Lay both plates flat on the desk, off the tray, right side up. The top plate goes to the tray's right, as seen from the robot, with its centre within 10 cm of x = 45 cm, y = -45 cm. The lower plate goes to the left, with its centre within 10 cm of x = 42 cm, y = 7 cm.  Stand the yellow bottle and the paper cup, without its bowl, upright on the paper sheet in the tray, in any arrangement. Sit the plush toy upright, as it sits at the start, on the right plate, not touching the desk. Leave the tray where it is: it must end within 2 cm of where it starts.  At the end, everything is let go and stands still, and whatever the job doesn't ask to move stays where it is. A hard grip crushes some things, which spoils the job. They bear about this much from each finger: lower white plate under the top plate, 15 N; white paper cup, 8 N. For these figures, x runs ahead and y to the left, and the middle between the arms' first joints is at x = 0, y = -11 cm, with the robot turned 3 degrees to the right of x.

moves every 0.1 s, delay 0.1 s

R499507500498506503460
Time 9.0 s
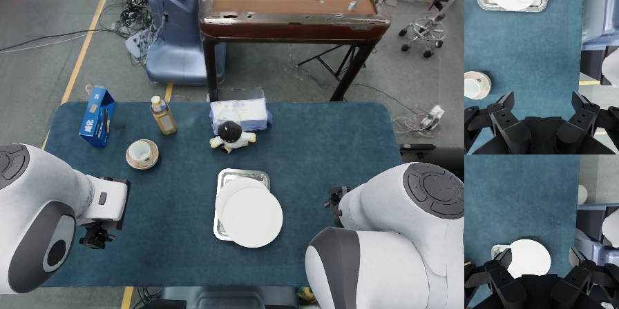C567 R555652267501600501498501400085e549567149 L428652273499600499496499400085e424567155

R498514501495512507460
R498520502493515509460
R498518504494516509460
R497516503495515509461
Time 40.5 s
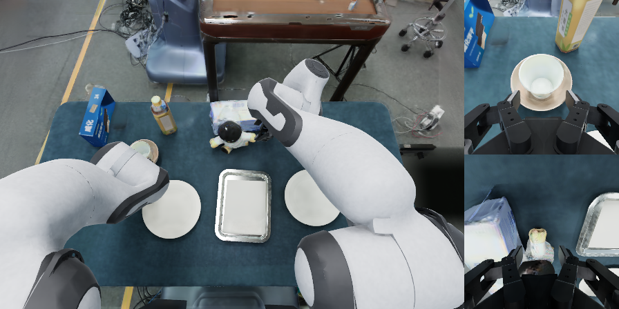C567 R519695356466594501497500400054e545589247 L415705331500579562600500501067e435574236

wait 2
R496510503500500500494 L498507507
R492520505500500500494 L498513514
R490525505 L498515515
R491521504 L500510511
R493515502 L501505508
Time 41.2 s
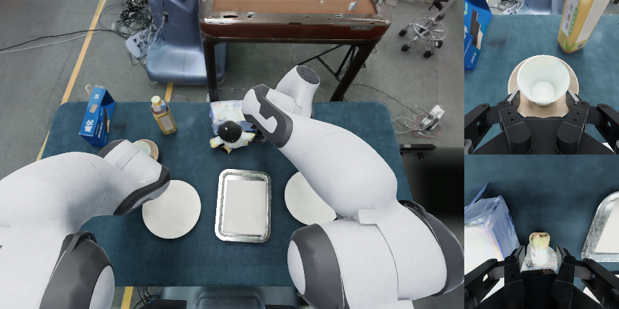C567 R516705357466594500497499400048e543593250 L414710336500579562600500500067e436577240

R493515502 L500505508
R493517501 L500508508
R493517501 L500508508
R496508501500500501460 L500504505
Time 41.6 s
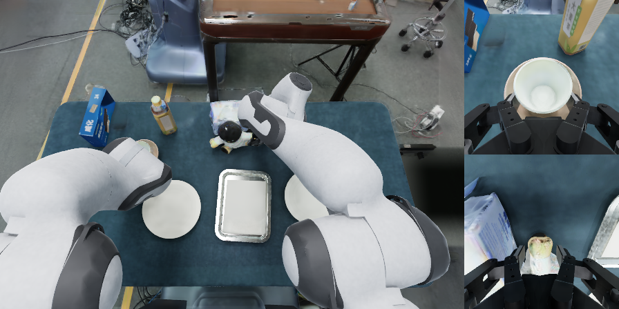C567 R513711357466594500497499400048e542596252 L414713340500579562600500500067e437580243

R498502501500500501460 L500501502
R499498501501500501460
R500499499500500501465
R500499499500500500468
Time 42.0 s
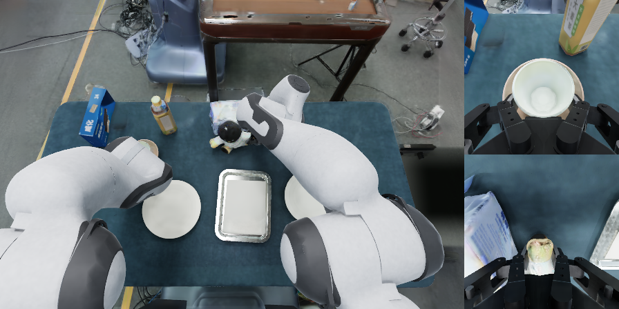C567 R513712358466594501497500400032e542597252 L414713340500579562600500500067e437581244

R500499499500500500469
R500499499500500500469
hold
hold
hold
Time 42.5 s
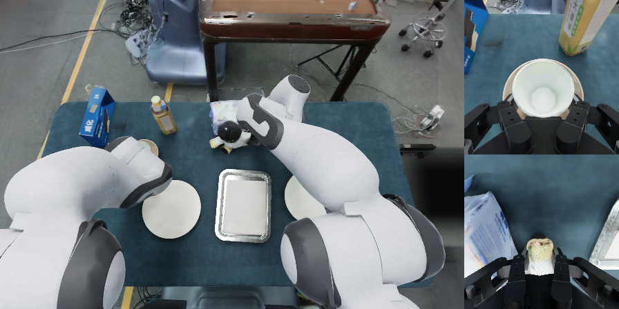C567 R513712357466594501497500400030e542596252 L414713340500579562600500501067e436580243

hold
R500494499 L500494500
R500488497 L500487500
R500482496 L500478500
R500482496 L500475499
R500483496 L500473499
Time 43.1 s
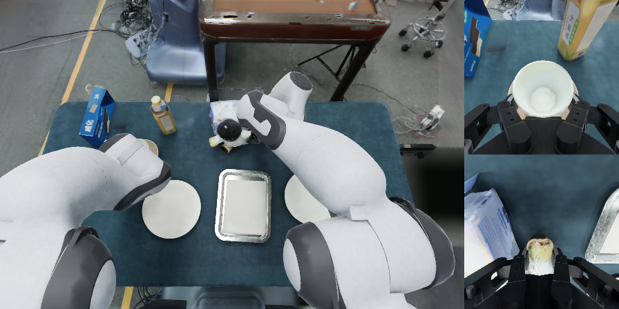C567 R513705356466594501497500400030e543593250 L414705340499578562600500501067e434577239

R501484496 L500471499
R501484496 L500471499
R501485497 L501472499
R501492498 L501486499
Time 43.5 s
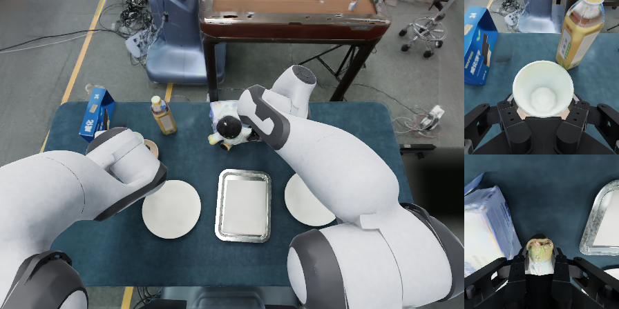C567 R513699355466594501497500400030e543590247 L414693340499578562600500501067e431572234

R501498499 L501498499
R501502500 L500505499
L500502501
hold
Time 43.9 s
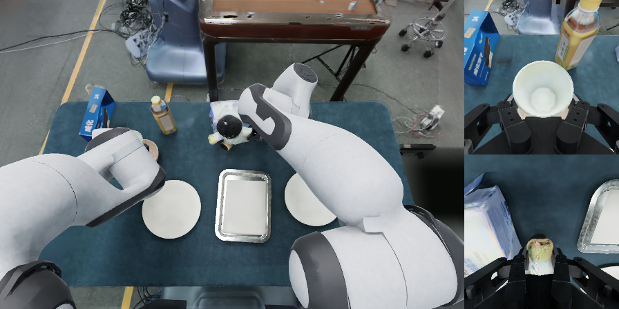C567 R513698355466594501497500400030e543589246 L414692340500579562600500501067e430571232

hold
hold
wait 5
R509500493 L509501492499507500500
R517500486 L518502483499515500500
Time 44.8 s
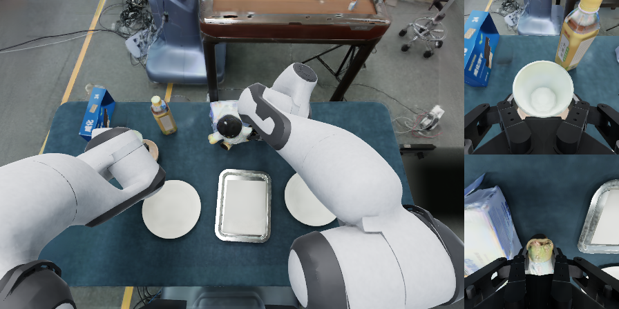C567 R514698355466594501497499400030e544588246 L415692340501579562600501497067e429570230

R524499481 L523502475500518499500
R523498481 L522500474500518499500
R521500482 L523500477500519499500
R521501481 L523501476499519499500
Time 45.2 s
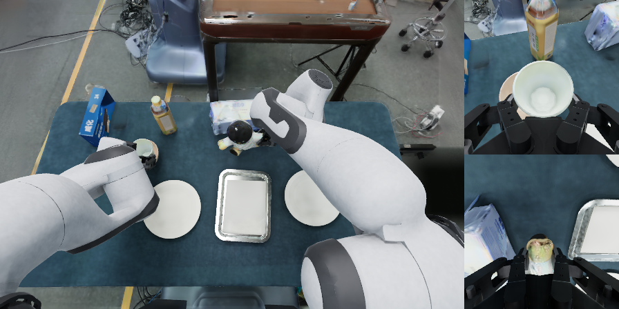C567 R524698347466594500497499400030e547583242 L426693330519579558595500469067e428566223

R522500481 L521501476500519499500
R522499481 L522500477500519500500
R521499482 L523501478500519500500
R521499482 L523501478500519500500
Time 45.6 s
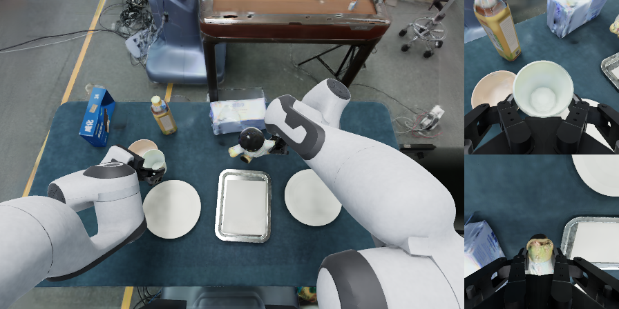C567 R534698340466594500497499400030e550579237 L436694321535579551582500443067e428564217

R521499481 L523501479500519500500
R522499481 L523501479499518500500
R522500481 L524500480499518500500
R522500482 L525501480500519500500
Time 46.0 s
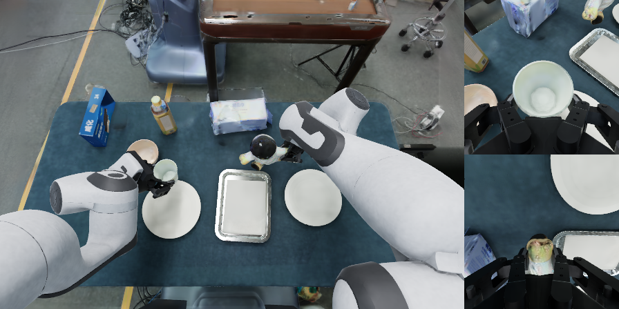C567 R544698333466594500497499400030e552576233 L446695313548579538563500422067e428563213

R521500481 L525501480500517500500
R521499482 L526501480500514500500
R521500481 L528501480500513500500
R522500482 L530501481500512500500
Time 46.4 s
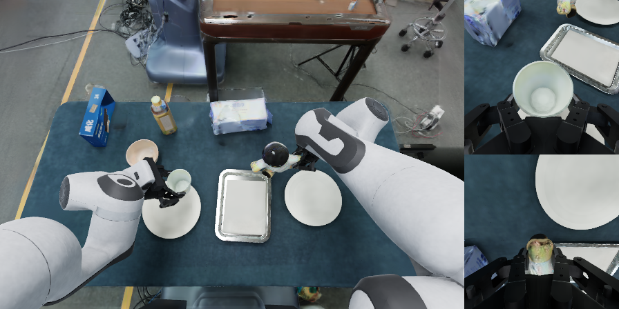C567 R553698326466594500497499400030e555573229 L458696305556579526543500410067e429562211

R522500481 L529502482500512500500
R521499482 L529501482500512500500
R521499481 L529501483500512500500
R521499481 L529501484500512501500
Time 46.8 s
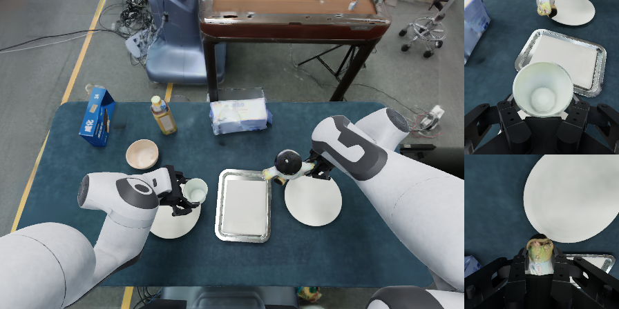C567 R563698319466594501497499400030e557571225 L471697297560578516525500403067e431562211

R522500481 L530502485500511501500
R521500481 L530503485499511500500
R521500481 L530503486499512500500
R521499481 L530502486500512500500
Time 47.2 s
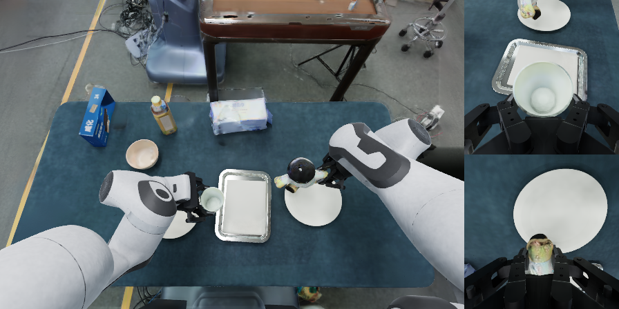C567 R573699312466594501496500400030e560569222 L484698291562578504507499400067e433563212

R522500481 L531502487500512500500
R521502481 L531503485500512500500
R518510483 L527510488500512501500
R514515486 L523515490500510501500
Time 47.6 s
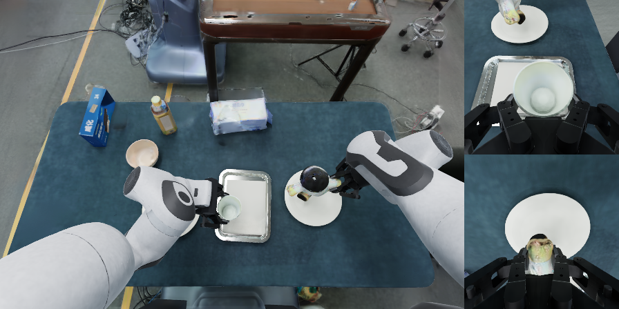C567 R582700305466594501497499400030e562569220 L497699285562578493489500401067e436564215

R508512493 L513513494500506500500
R503513498 L505513499
R500512500 L501514500
R500515500 L503518499
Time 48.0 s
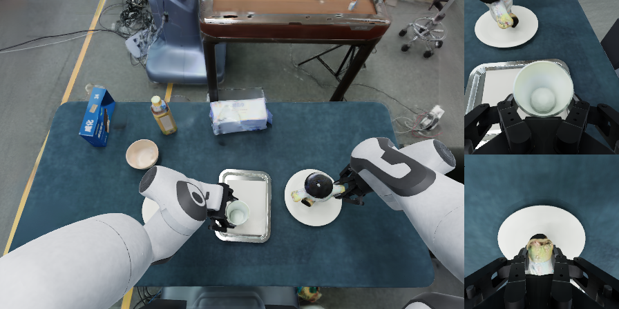C567 R585705303466594500497499400030e563570222 L501705283561578489484500401067e439566220

R500512500 L504514500
R499506501 L503508501
R499503500 L500507501
R499502500 L500505501
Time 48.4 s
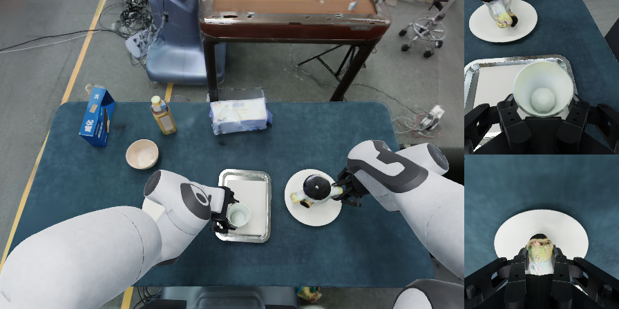C567 R585709303466594500497499400030e564571224 L502710283561578489484500401067e440568224

R500503500 L501505501
R500504500 L501505501
R499503500 L500505500
R499503500 L500505500
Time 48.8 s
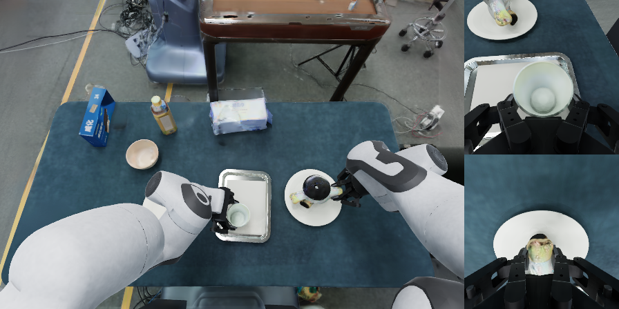C567 R585710303466594500497499400030e564572225 L502712283561578489484500401067e440569226

R499503500 L501505501
R500503500 L501505501
R500502500 L501503501
hold
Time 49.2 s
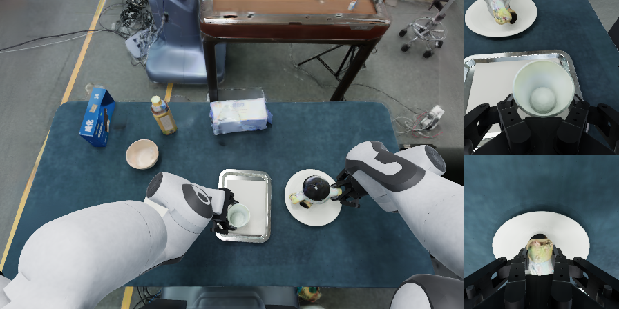C567 R585711303466594500497499400030e564572226 L502714283561578489484500401067e441570228

hold
hold
hold
hold
hold
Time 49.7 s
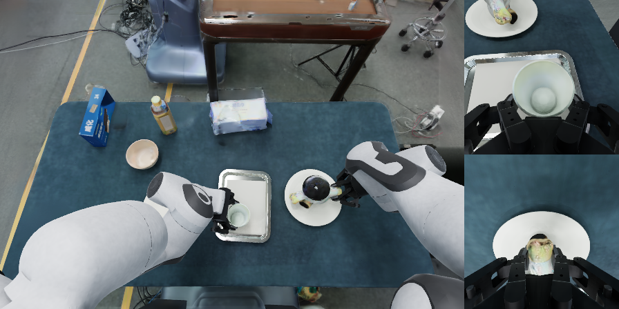C567 R585711303466594501497500400030e564572226 L502714283561578490484500401067e441570228

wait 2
R499500500500500500524
R499500500500500500524
R500500500500500500524
R501500500500500500516
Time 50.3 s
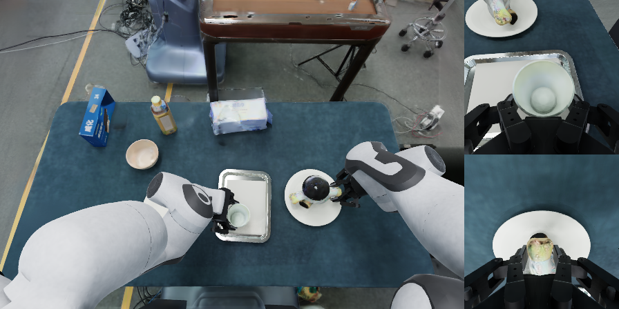C567 R585711303466594501497500400042e564572226 L502714283561578490484500401067e441570228

R500500500500500500507
hold
hold
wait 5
R501498500 L498499500500500500511
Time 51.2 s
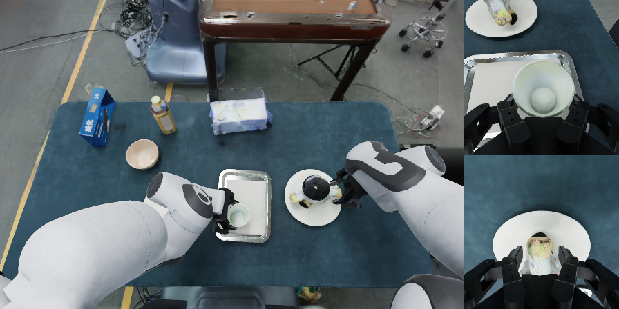C567 R585711303466594501497500400054e564572225 L502714283561578490484500401067e441570227

R502496500 L497497500500500500511
R502494499 L492490501500500500507
R502494499 L488484502
R503494499 L482477503
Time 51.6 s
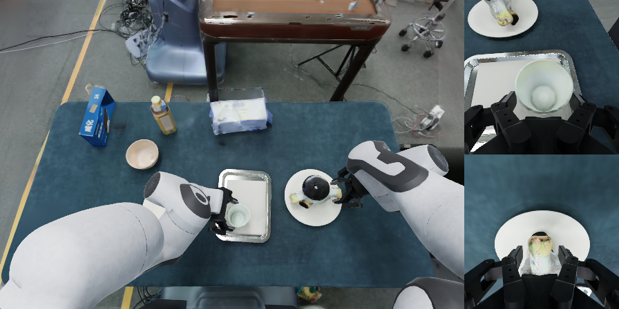C567 R585709303466594501497500400054e564571224 L499710284561579491484501401078e439568224

R503494499 L480475504
R504493499 L480477510499500502480
R504493499 L481480515499500504480
R504493499 L483484521499500505484
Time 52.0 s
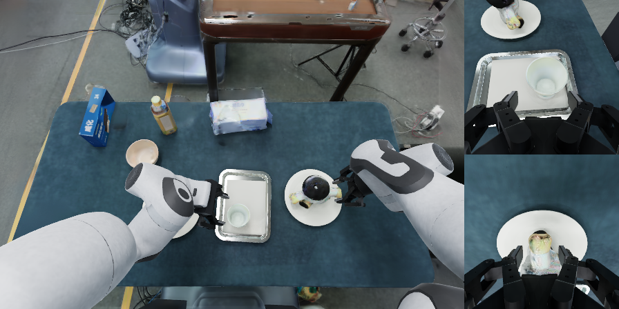C567 R586706303466594501497500400054e564570223 L490700288559580491485500401065e435565217

R504493499 L485486525500499505492
R504493500 L485488527500499505500
R504493499 L485488525499499506500
R504494499 L485488525499499506500
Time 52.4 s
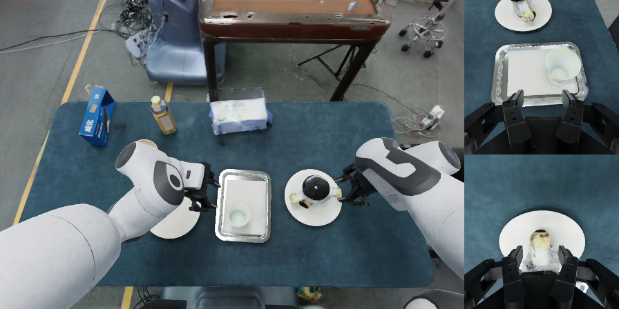C567 R588703303466594501497500400054e564570221 L484695299553584493487500401058e433564217

R504494499 L485488527500499506500
R504493499 L485489526500499505500
R504493499 L484489526499499505500
R505493499 L484488526499499505500
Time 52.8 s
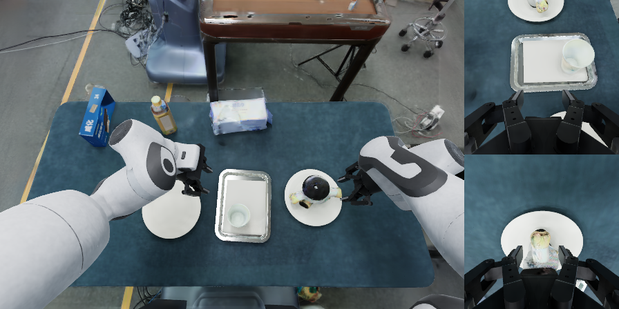C567 R589701303466594501497500400054e564569220 L477689310547588494489500401058e432565219

R505494500 L484488527499499506500
R505494499 L485489527500499506500
R504494499 L484489527500499506500
R505493499 L484489526499499506500
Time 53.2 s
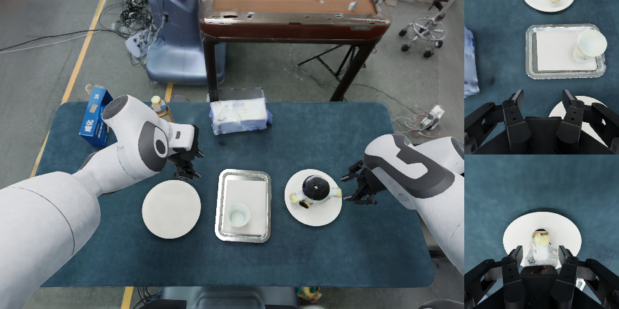C567 R590699303466594501497500400054e564568219 L471684320540591496490500400058e432566221

R505493499 L484489526499499506500
R505494499 L484488527499498506500
R505494499 L484489527500498506500
R505494499 L484488526500499506500
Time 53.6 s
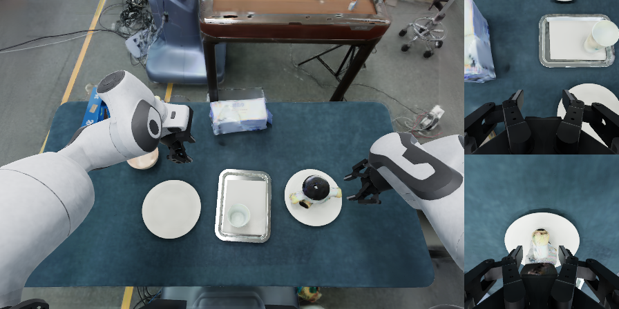C567 R592696303466594501497500400054e564568218 L464678332532595497493499400058e431568227

R506494499 L484489526499499506500
R506494499 L484489527499499506500
R506495499 L483488528500499506500
R505494499 L483489527500498506500
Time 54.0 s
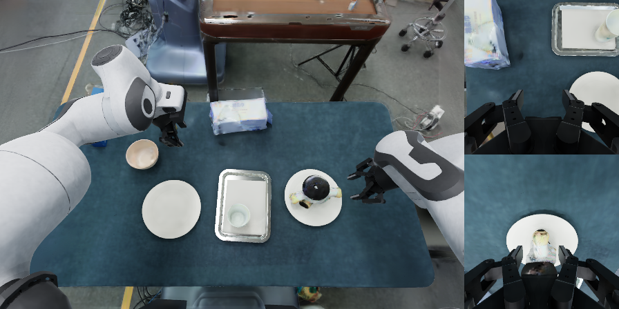C567 R594694303466594501497500400054e564567217 L457673343525597498495499400058e431571232

R505494499 L483490526499498506500
R506494499 L482493528499499506500
R506495499 L482494529500499506500
R506495499 L481496528500498506500
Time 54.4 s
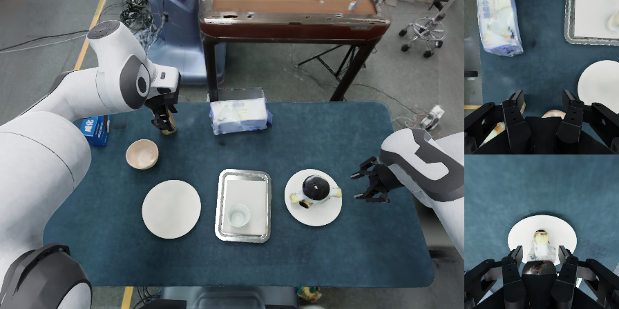C567 R596691303466594501497500400054e564567216 L449669354517598499497499400058e431576239

R506494499 L481497527500498507500
R506494499 L481500528499499507500
R506495499 L482502528499499506500
R504497499 L488502517499499504500
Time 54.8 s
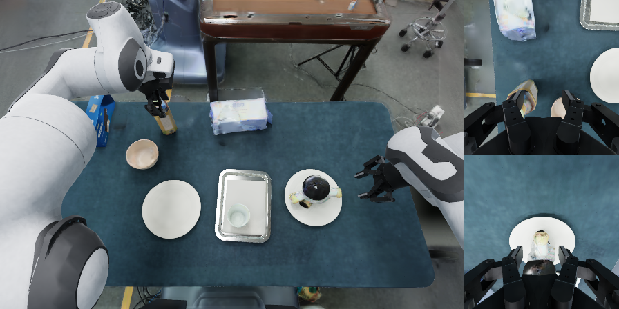C567 R598689303466594501497500400054e565567216 L442669365509600499499499400058e431582247

R504497499 L489502514500499504500
R504497499 L489501514500499504500
R504497499 L488503517500499504500
R503498499 L491503511
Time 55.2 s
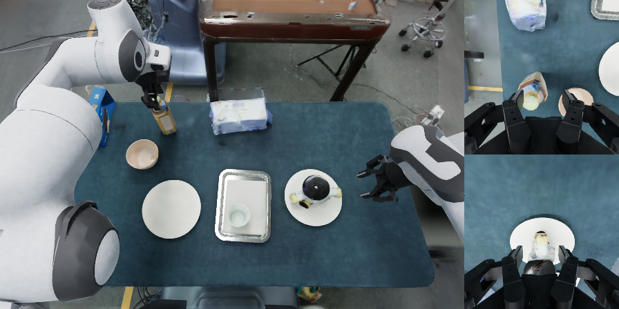C567 R599688303466594501496500400054e565567215 L437669372505600500500500400058e431588252

R502499499 L493501508500499502500
R502499499 L494500507500499503500
R502499499 L493502508500499503500
R503498499 L495503507
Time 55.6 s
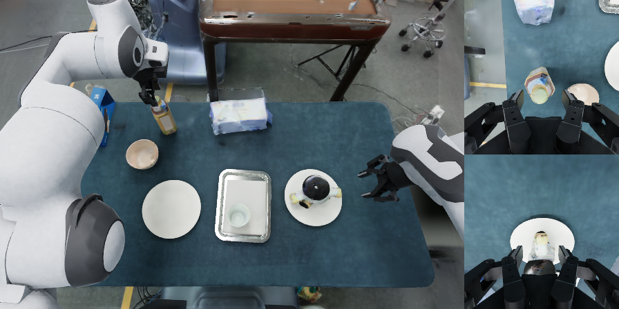C567 R599688303466594501497500400054e565567215 L435670375503600500501500400058e431592255

R502498499 L494501506499500502500
L494500506
R501500500 L495502507500500502500
L496502505
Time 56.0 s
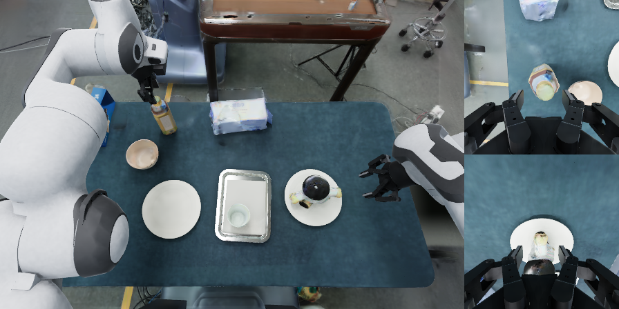C567 R600687302466594501497500400054e565567215 L433670377502600500501500400058e431594257

L497501502
hold
hold
hold
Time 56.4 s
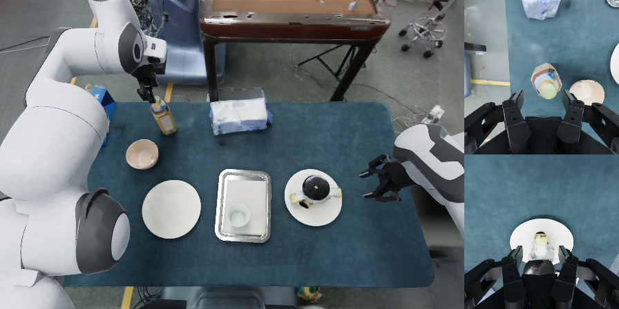C567 R600687302466594501497500400054e565567215 L433670378501600500501500400058e431595258

hold
hold
hold
hold
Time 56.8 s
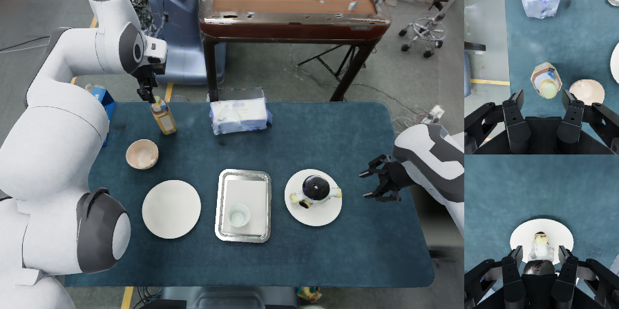C567 R600687303466594501497500400054e565567215 L433670378501600500501500400058e431595258

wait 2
L502506496
L503512493499500501500
L502516493
L501513497
L499511499
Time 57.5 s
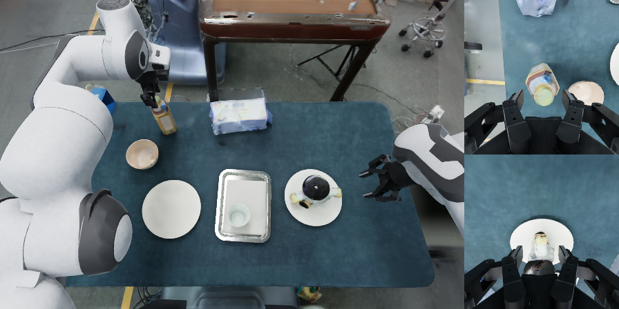C567 R600687303466594501497500400054e565567215 L433676376500600499501499400058e432595257

L500512499
L500508500501500500460
L501503501501500499460
L500499500501500499460
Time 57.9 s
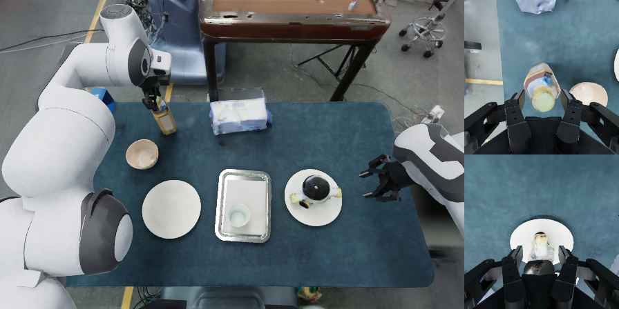C567 R600687303466594501497500400054e565567215 L433679376499600499501499400045e432595257

L500499499500500499460
L500500499500500500464
L501500500500500500470
L501500500500500500470
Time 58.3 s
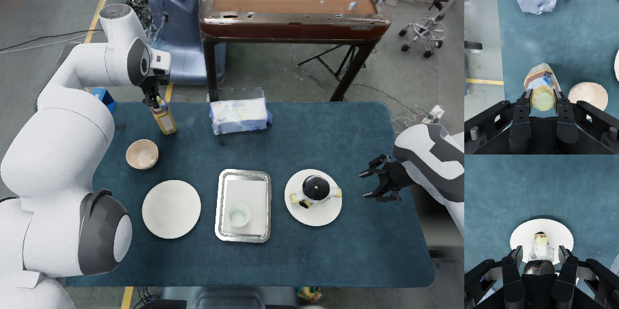C567 R600687303466594501497500400054e565567215 L433679376500600499501499400030e432595257

L501500500500500500470
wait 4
L500488500
L500476500
L499466500
L498464500
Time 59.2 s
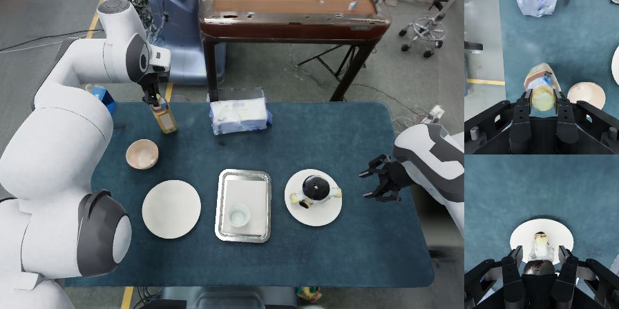C567 R600687303466594501497500400054e565567215 L434672376500600500501500400030e432594257

L498481500
L499495500
hold
L499498502
